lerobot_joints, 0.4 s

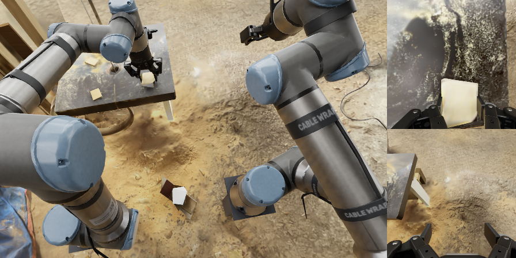R joints -72 -54 -112 -76 83 16, 380 -350 924, 47 1 -88, 0 -100 -1, 87. L joints -105 -105 -96 -76 85 -9, 485 8 675, -13 -6 -99, -11 -99 7, 53. Camera -88 -70 1455, 39 -7 -92, -18 -98 0
{"right_j1.pos": -71.7, "right_j2.pos": -54.4, "right_j3.pos": -112.4, "right_j4.pos": -76.3, "right_j5.pos": 82.6, "right_j6.pos": 16.1, "right_grip.pos": 100, "left_j1.pos": -105.0, "left_j2.pos": -104.7, "left_j3.pos": -96.3, "left_j4.pos": -75.5, "left_j5.pos": 84.9, "left_j6.pos": -8.5, "left_grip.pos": 61}

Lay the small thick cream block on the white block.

{"right_j1.pos": -71.7, "right_j2.pos": -54.4, "right_j3.pos": -112.4, "right_j4.pos": -76.3, "right_j5.pos": 82.6, "right_j6.pos": 16.1, "right_grip.pos": 100, "left_j1.pos": -106.8, "left_j2.pos": -96.0, "left_j3.pos": -98.6, "left_j4.pos": -80.9, "left_j5.pos": 85.5, "left_j6.pos": -11.3, "left_grip.pos": 16}
